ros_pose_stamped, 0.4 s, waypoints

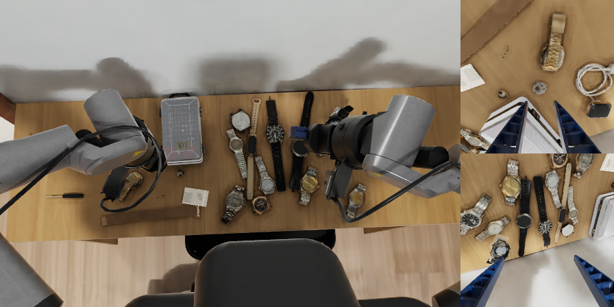R 370 -181 176, 28 22 -93, 8 96 26, 100. L 368 189 56, 0 -1 -100, 50 87 0, 36. Camera 132 8 1050, 23 -1 -97, -5 -100 0
right_pose: {position: {x: 0.3695, y: -0.1815, z: 0.1763}, orientation: {x: 0.059, y: 0.982, z: 0.122, w: 0.135}}
right_gripper: {position: 0.0997}
left_pose: {position: {x: 0.3682, y: 0.1888, z: 0.0562}, orientation: {x: 0.259, y: 0.966, z: -0.003, w: 0.003}}
left_gripper: {position: 0.0364}

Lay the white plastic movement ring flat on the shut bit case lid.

right_pose: {position: {x: 0.3696, y: -0.1815, z: 0.1764}, orientation: {x: 0.059, y: 0.982, z: 0.122, w: 0.135}}
right_gripper: {position: 0.1010}
left_pose: {position: {x: 0.3659, y: 0.1883, z: 0.0112}, orientation: {x: 0.261, y: 0.965, z: -0.002, w: -0.001}}
left_gripper: {position: 0.0363}
